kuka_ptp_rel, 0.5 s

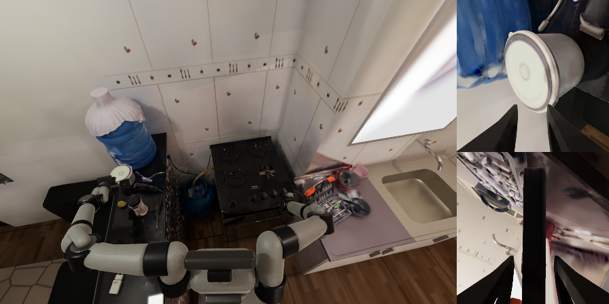R joints -54 53 -90 -79 -74 18 -76, 418 -488 53, 18 -87 -46, 78 41 -47, 37. L joints -71 83 -84 -68 7 -17 -11, 449 579 272, 77 12 -63, -62 -10 -77, 26. Camera -104 -34 1159, 63 1 -77, -2 -100 -3

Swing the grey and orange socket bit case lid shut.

R: PTP_REL {A1 -1.06, A2 0.00, A3 2.55, A4 0.45, A5 3.76, A6 -4.05, A7 0.24}
R: GRIP(20.1)
L: GRIP(27.6)
